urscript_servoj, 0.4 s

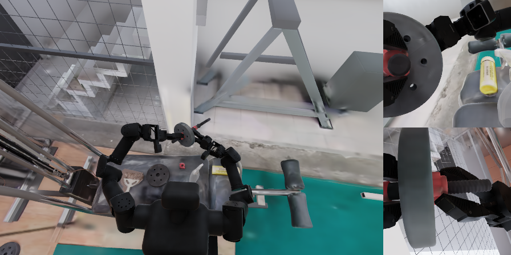R joints -28 -24 21 -76 30 -43 24, 578 -4 296, 51 86 2, 29 -19 94, 31. L joints -61 42 -44 -82 -30 -55 -42, 524 41 316, 30 -82 -50, 14 55 -82, 42. Camera -102 -47 1400, 55 2 -84, 6 -100 2
servoj([-0.4818, -0.4167, 0.3602, -1.3262, 0.5159, -0.7427, 0.4266]) # right
rq_move(182) # right
servoj([-1.0723, 0.7294, -0.7656, -1.4368, -0.5289, -0.9610, -0.7385]) # left
rq_move(156) # left

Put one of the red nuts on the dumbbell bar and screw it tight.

servoj([-0.4788, -0.4167, 0.3583, -1.3293, 0.5165, -0.7352, 0.4278]) # right
rq_move(209) # right
servoj([-1.0723, 0.7358, -0.7624, -1.4413, -0.5214, -0.9615, -0.7434]) # left
rq_move(108) # left
